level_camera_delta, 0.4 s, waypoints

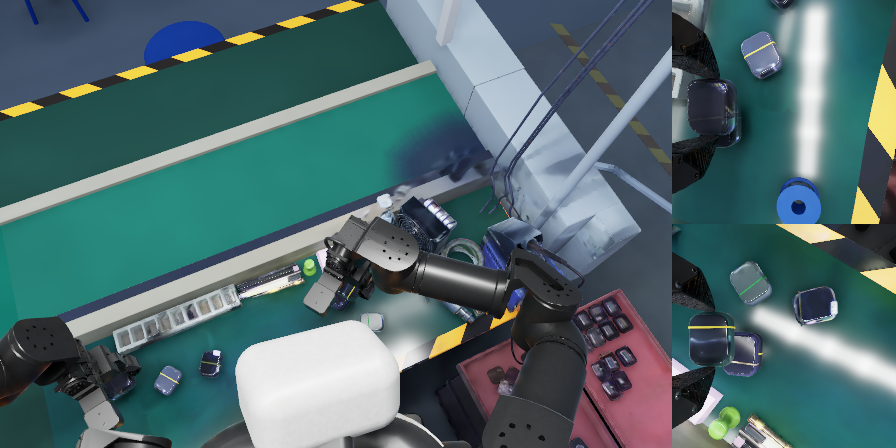R 29 1143 374, 1 100 0, -85 1 53, 56. L -445 1148 170, 1 100 0, -83 1 -56, 56. Camera 1227, 0 91 42, 100 0 0

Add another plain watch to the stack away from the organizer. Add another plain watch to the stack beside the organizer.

R477524498499507501485 L473521502500495501484
